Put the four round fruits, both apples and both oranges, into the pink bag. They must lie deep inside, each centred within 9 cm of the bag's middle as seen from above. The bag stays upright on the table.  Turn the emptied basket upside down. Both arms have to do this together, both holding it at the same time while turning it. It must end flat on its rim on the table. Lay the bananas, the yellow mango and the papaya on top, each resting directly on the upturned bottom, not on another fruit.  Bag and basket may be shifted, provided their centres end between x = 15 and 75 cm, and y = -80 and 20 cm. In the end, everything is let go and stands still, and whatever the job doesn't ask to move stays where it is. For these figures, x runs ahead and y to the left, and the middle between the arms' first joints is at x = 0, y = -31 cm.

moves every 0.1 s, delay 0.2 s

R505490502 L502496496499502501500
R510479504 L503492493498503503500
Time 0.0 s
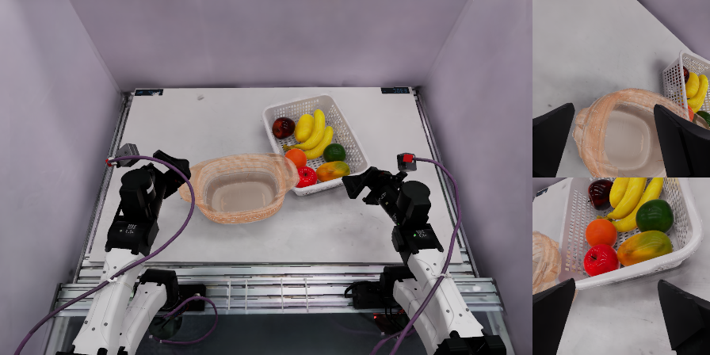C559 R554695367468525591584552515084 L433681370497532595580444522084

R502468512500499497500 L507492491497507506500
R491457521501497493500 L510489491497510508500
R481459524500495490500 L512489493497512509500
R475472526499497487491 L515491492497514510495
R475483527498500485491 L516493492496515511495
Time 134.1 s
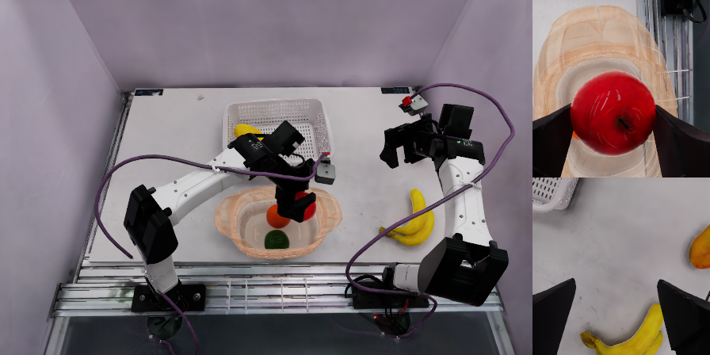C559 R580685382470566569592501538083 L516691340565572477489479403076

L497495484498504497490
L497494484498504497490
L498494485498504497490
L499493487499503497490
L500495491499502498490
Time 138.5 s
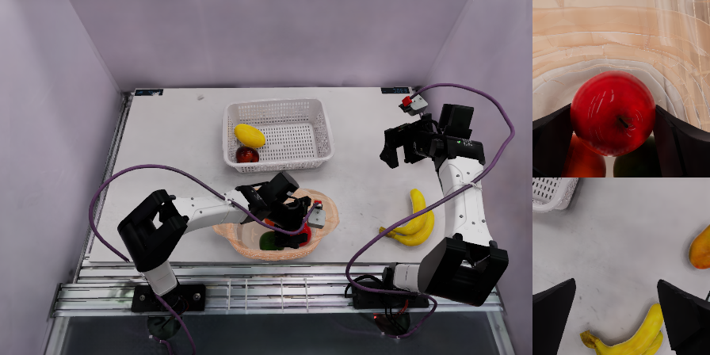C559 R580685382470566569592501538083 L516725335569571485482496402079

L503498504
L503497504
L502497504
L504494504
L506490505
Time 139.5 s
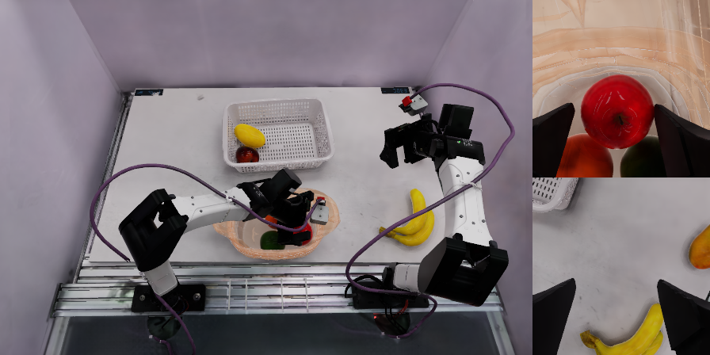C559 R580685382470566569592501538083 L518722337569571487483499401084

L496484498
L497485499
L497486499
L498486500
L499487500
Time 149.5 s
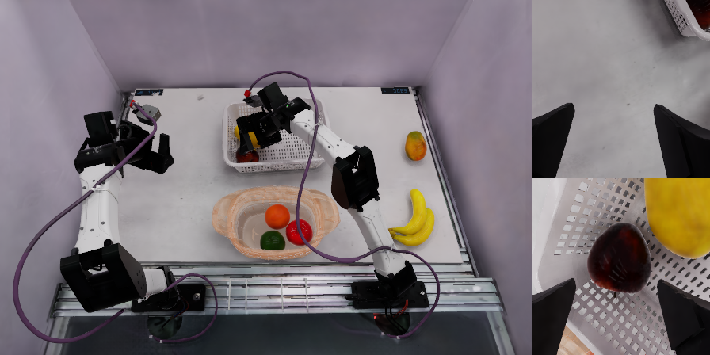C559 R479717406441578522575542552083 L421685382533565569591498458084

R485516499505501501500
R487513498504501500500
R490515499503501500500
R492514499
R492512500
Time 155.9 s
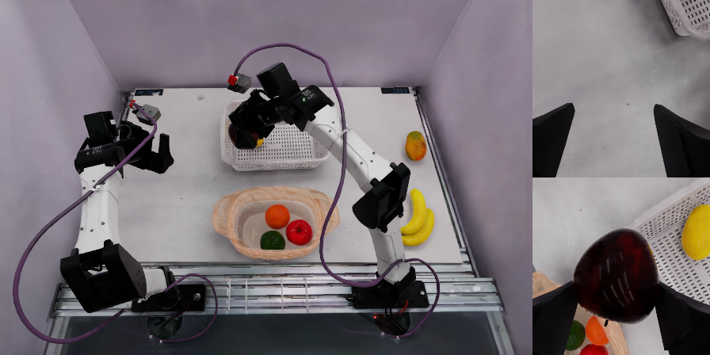C559 R477675387430566527550518585072 L421685382533565569591498458084

R511516466499493487490
R510513466500493488490
R512517466501493487490
R513523459500492484490
R511520466500493486490
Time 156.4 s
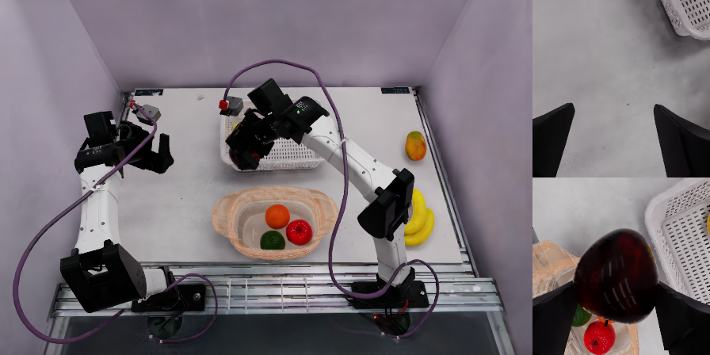C559 R478679373436575519542513590072 L421685382533565569591498458084

R511518466501493488490
R513519468502493488490
R514520466503493488490
R510516469503493490490
R509513481503496492490
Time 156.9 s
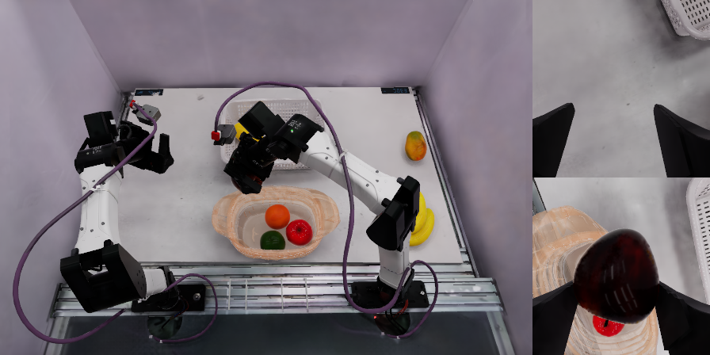C559 R479684357444582512532508594072 L421685382533565569591498458084

R509513488502498493490
R509514490502499493490
R509514489502498493490
R507512488502498494490
R506510491503498495490
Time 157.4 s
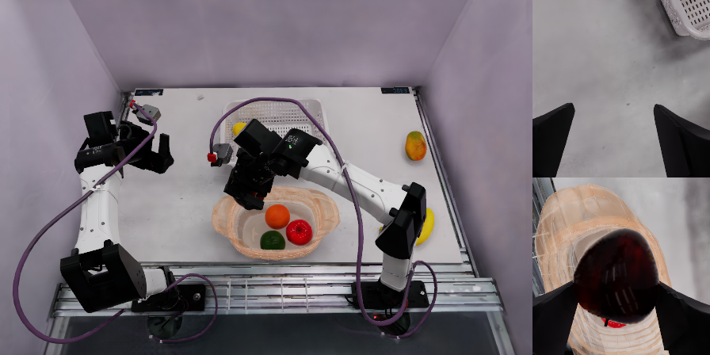C559 R480686348448585510526505597072 L421685382533565569591498458084

R507510494502499495490
R506510495502499495490
R505510495502499495490
R505511495502499495490
R506510497502499495490
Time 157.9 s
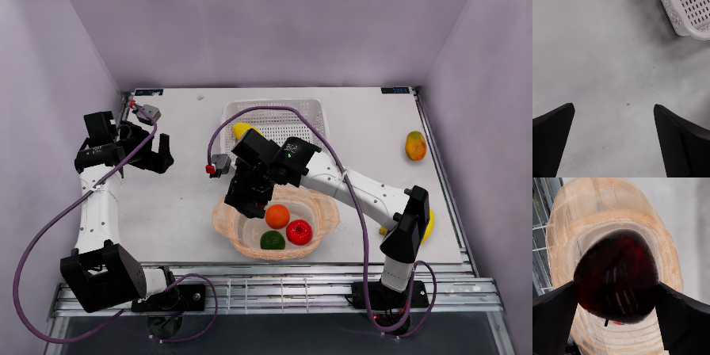C559 R481687343450586509522503597072 L421685382533565569591498458084

R506508500502500496490
R506508502502501496490
R506508502501501497490
R505508502501501497490
R505508502501501497490
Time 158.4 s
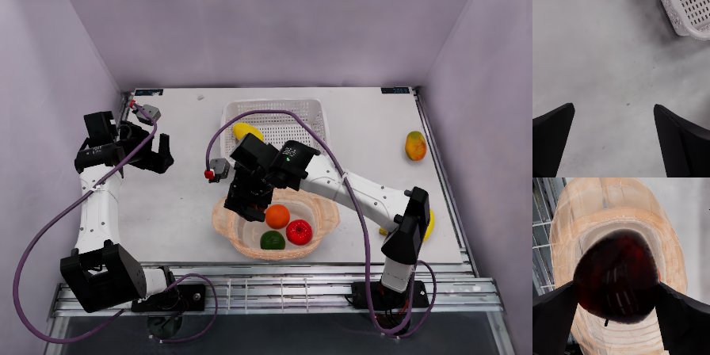C559 R481688342451586509520502598072 L421685382533565569591498458084

R503506503501501497490
R502504503
R501502502
R500502501
R500502500
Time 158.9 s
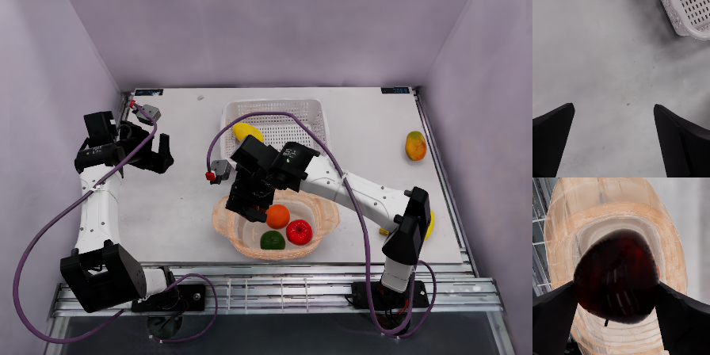C559 R482689342452587510521500598072 L421685382533565569591498458084

hold
hold
hold
hold
hold
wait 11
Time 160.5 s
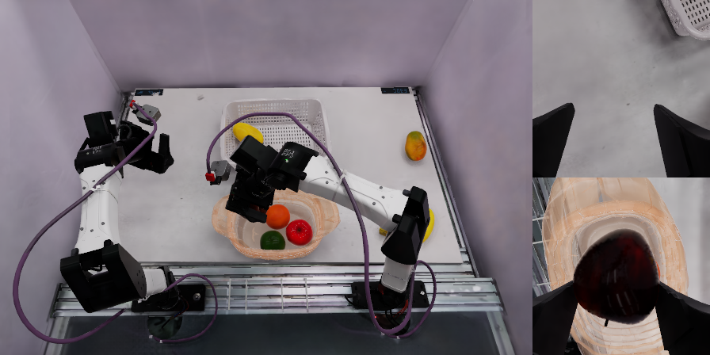C559 R482690342453588510521500598072 L421685382533565569591498458084

R501509501501500504490
R502520501501500507490
R503534501502500512490
R500534504504500517490
R492519507506500521490
R484515511507500524490
R480517511507500526490
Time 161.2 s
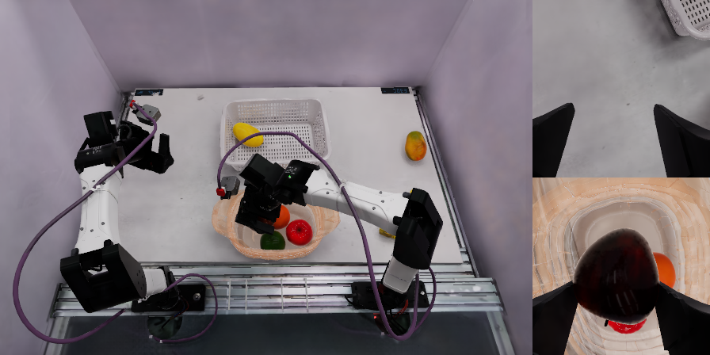C559 R487705339454588508521502598072 L421685382533565569591498458084

R483512509505500521490
R483512507504499518490
R481509508504499517490
R485517505503500514490
R488521504502500510490
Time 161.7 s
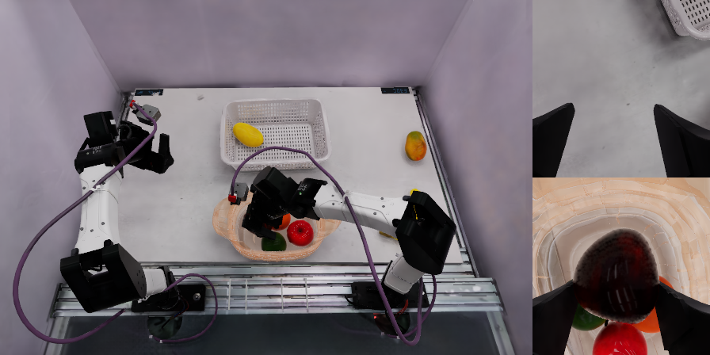C559 R485716342440579513521501598072 L421685382533565569591498458084

R486518504501500508490
R488519503500500506490
R491516501499501505490
R493511500499501505490
R494506499499501504490
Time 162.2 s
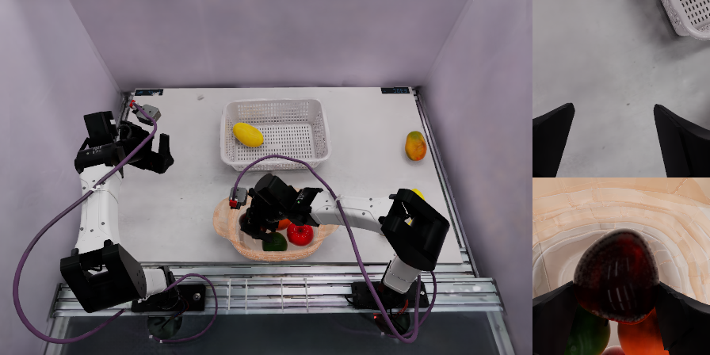C559 R482724343435575514521499598072 L421685382533565569591498458084

R494504499499500504490
R496503498499500503514
R497503498499500503512
R497502497499500503511
R497502497499500503500
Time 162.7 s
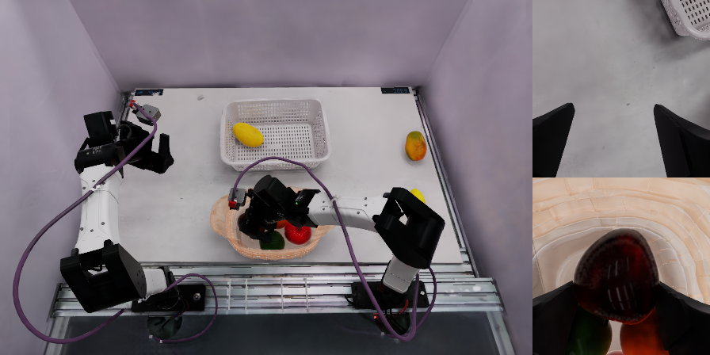C559 R481725344434574515521499598077 L421685382533565569591498458084

R498503497
R500503497
R500502498
R499497499
R497493501
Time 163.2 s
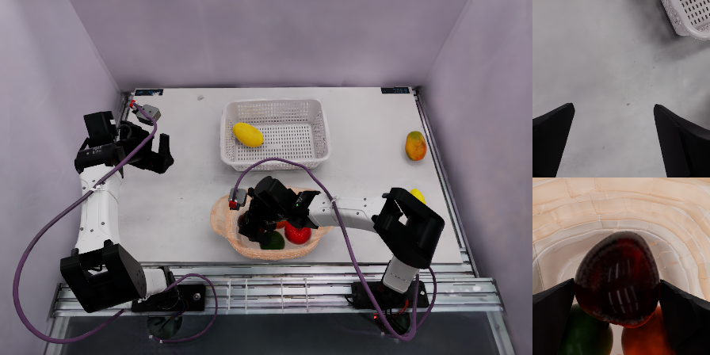C559 R480726344433572515521500598083 L421685382533565569591498458084

R499487501
R501481501
R502477501
R502473502
R501474502
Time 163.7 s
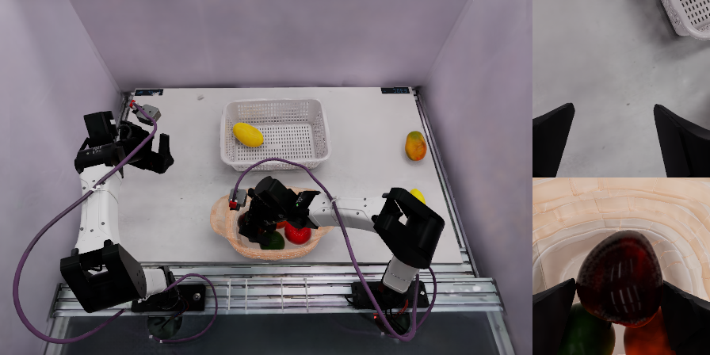C559 R480726343433573514521501598083 L421685382533565569591498458084

R500476503
R500480503
R500482503
R499481504
R499481504
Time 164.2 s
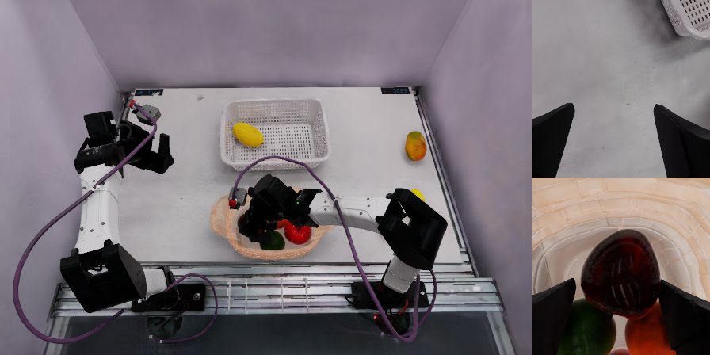C559 R481724343433573513521502598083 L421685382533565569591498458084

R499483504
R500488503
R502496502
R502502501
R501503501
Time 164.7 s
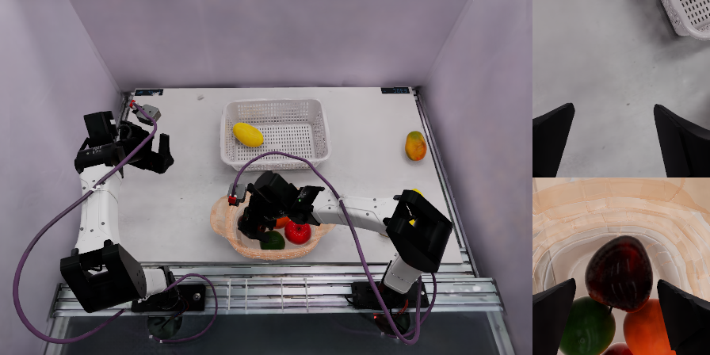C559 R480719343432572514521501598083 L421685382533565569591498458084

R500502501
R499502501
R499502501
R499502501
R499502501
R499501501
R499502501
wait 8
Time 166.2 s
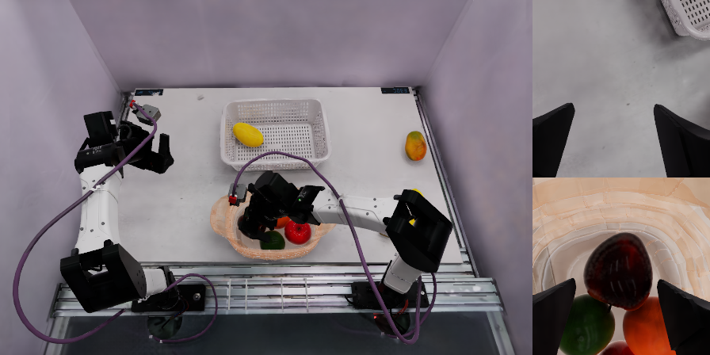C559 R481719343433573514521501598083 L421685382533565569591498458084

hold
hold
hold
hold
R499489501 L504501503500503503500
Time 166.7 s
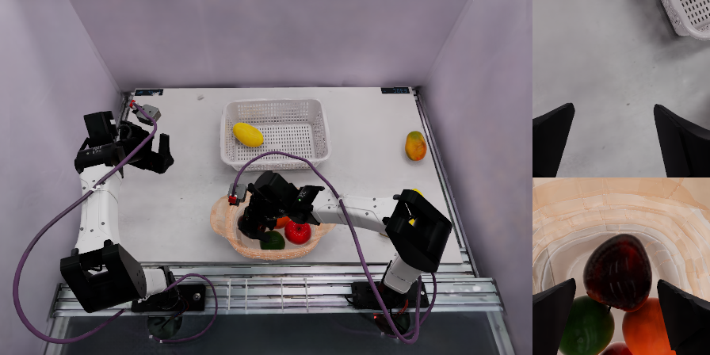C559 R480719343432572514521501598083 L421685382533565569591498458084

R497477502 L508501506500506505500
R498464501 L512502510501509508500
R502457499499501499500 L514503513501512511500
R509459495498501497500 L512504515501511513500
R519458495497505497500 L511503516501511514500
R525455496498509497500 L510503516501511514500
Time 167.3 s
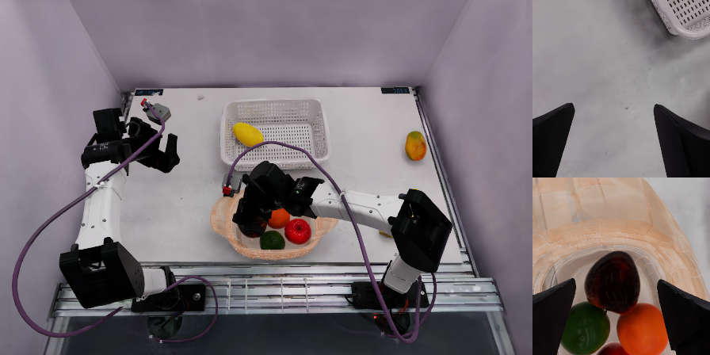C559 R476709346430570516521499598083 L426685384537566566586503449084

R530454498498512497500 L510503516501511514500
R526466498498511497500 L505503512501508512500
R533474502497512497500 L506504511500508512500
R542481505497513497500 L506504511500509512500
R549480508497515497500 L510503514501511513500
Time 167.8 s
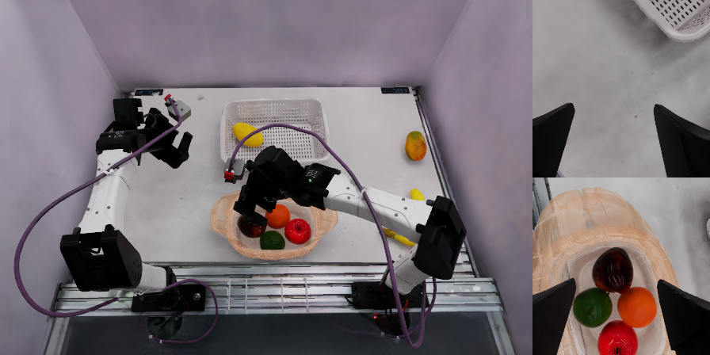C559 R480692346430568520526499596083 L432686389538569561576514437084

R540481505498512498500 L507504511500509511500
R541486504498511498500 L507505511500509512500
R543493505497511498500 L507504512501509512500
R550495507497513498500 L511504515501511514500
R543498503497511498500 L508504511500509511500
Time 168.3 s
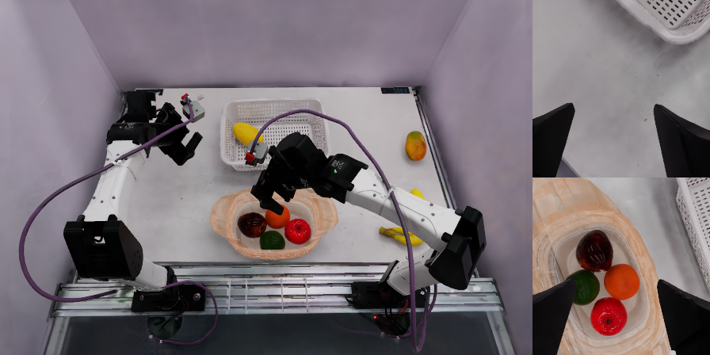C559 R492685352434568530540498592083 L436687392538573557566523428084

R543503500496510498500 L507505512500509512500
R543509501495509497500 L507505511500509512500
R549512504495511497500 L510505513501511514500
R541511501495509497500 L508505511500509511500
R538509499496507498500 L508505511500509512500
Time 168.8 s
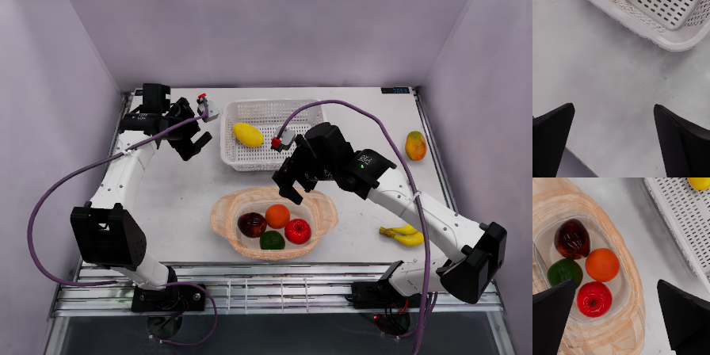C559 R507681358438567541553498585083 L442688397537576554553531421084

R538510499497506499500 L507504512500509512500
R546512502496508499500 L510504513501511514500
R538511499496507498500 L508505510500509512500
R535509498497506499500 L508506509500509512500
R534511498496505499500 L507506511500509512500
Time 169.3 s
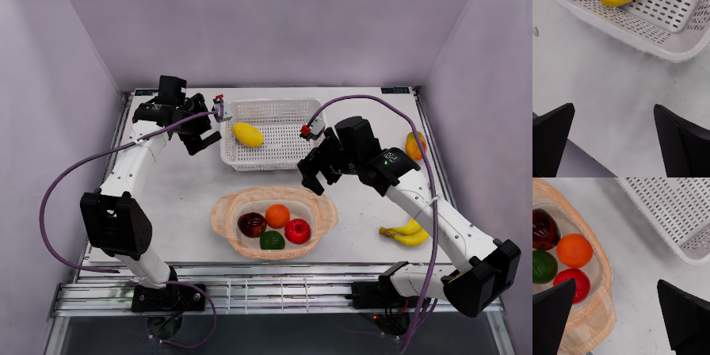C559 R523681364444567550565498576083 L447688401535579550538537415084

R543512501496507499500 L510505513501511514500
R535511499496506499500 L508506511500509512500
R532511497496505500500 L508507510500510512500
R532512496496504500500 L507506510500510513500
R540512500496507501500 L509505512500511514500
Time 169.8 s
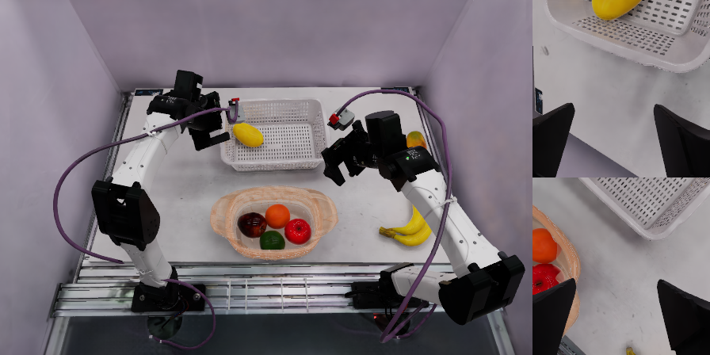C559 R538681370451566557574497567083 L452689405533582547522542412084

R532511498496505500500 L508505510500509512500
R529511497496504501500 L508507509499510512500
R528511497496504501500 L507508509499510513500
R536511501496507502500 L509507512500511514500
R529512499495505501500 L507507509500509512500
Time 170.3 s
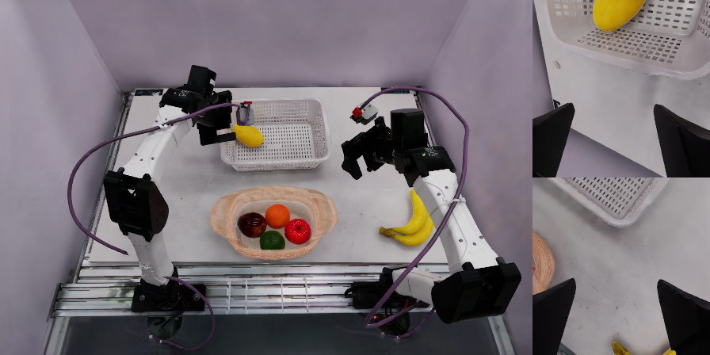C559 R551681375457565563581497558083 L457689409530585544506544411084

R527513500495504502500 L507509508499510513500
R527513502495504502500 L506508509499510513500
R534511505496507503500 L509508512500512514500
R526508503496506502500 L507509508499510513500
R525504505498505502500 L509513508499511515500
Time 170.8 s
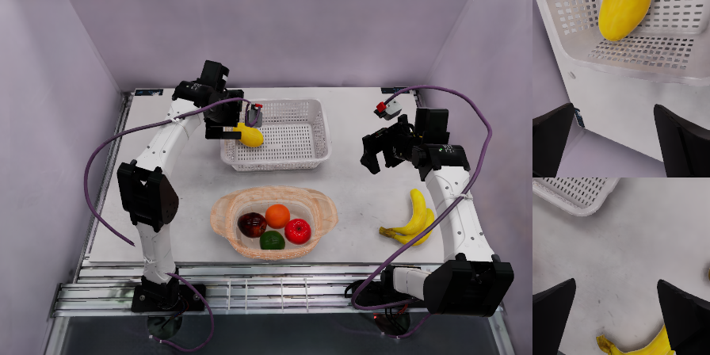C559 R567683378465565567588498548083 L462690414526587542490546412084

R526500508499505502500 L510513511499513516500
R524499507500504502500 L508512511500512515500
R515500503500502502500 L510518513499514517500
L509521511499515518500
R493498498500497502500 L507517511500512516500
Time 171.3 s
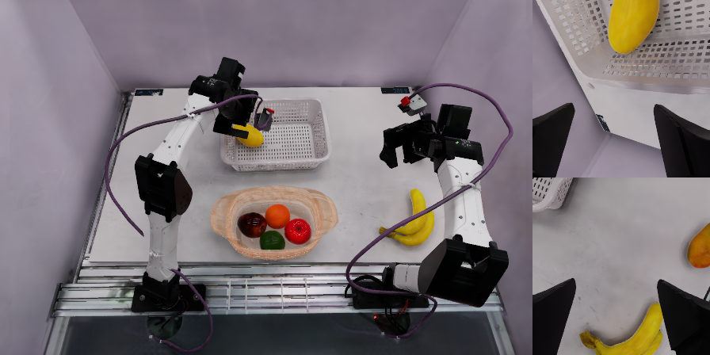C559 R581685382473566570593500537083 L468692419522589540471545416084

R494498498 L504520508499508512500
R494498498 L500519505498504509500
R495498498 L498516507499502506500
R496499498 L499515507499501505500
R496500498 L499515506500500504500
